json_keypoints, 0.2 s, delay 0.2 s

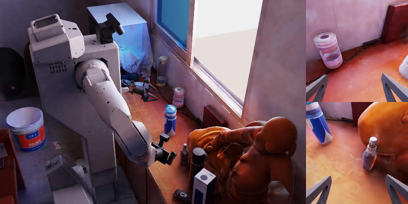R 303 -312 139, 77 44 -46, 49 -87 -3, 89. L 444 190 145, 86 -42 -30, -43 -90 0, 89. Camera -228 -1433 1293, 31 77 -56, 93 -37 0
{"right": {"points": [210.6, -365.5, 194.2, 276.4, -264.7, 140.6, 329.3, -359.7, 137.4]}, "left": {"points": [340.9, 240.3, 180.4, 420.3, 141.4, 144.6, 467.7, 239.6, 144.5]}}

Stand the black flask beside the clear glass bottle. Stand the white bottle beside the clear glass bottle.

{"right": {"points": [194.4, -480.1, 211.3, 266.4, -385.1, 154.6, 312.9, -484.8, 153.2]}, "left": {"points": [315.3, 170.8, 177.7, 364.9, 54.4, 140.0, 437.3, 137.2, 140.1]}}
